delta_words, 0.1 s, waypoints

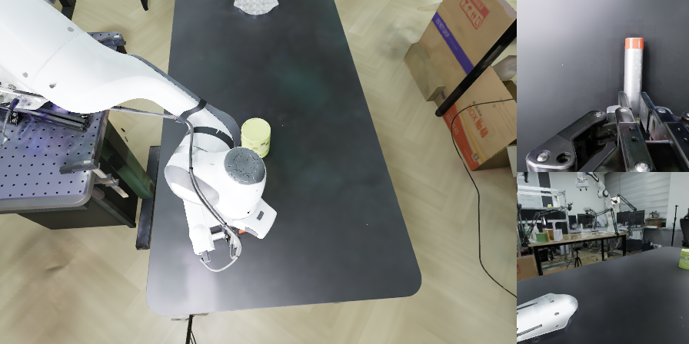R -71 751 213, -17 98 -5, -28 0 96, 16. Camera 768, 1 89 46, 100 -2 0

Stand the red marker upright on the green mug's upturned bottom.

R left 1 up 13 away 1 tipaway 0 close 16
